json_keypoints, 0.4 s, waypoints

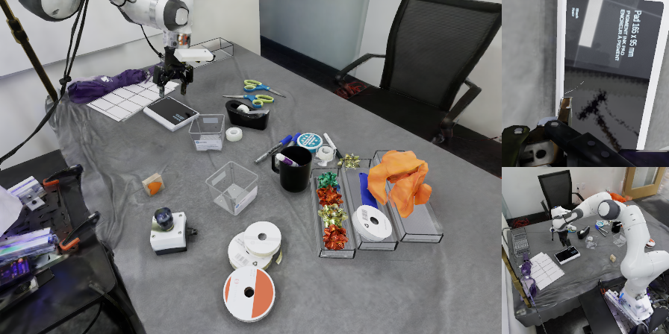R 573 249 75, -33 -5 -94, -92 -22 33, 89. Camera 267 -716 612, 39 62 -68, 82 -58 -5
{"arm": {"points": [612.4, 255.0, 188.4, 622.7, 261.3, 57.3, 523.1, 237.5, 93.3]}}

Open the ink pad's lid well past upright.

{"arm": {"points": [629.6, 271.4, 165.5, 636.7, 273.0, 34.1, 537.8, 253.5, 73.0]}}
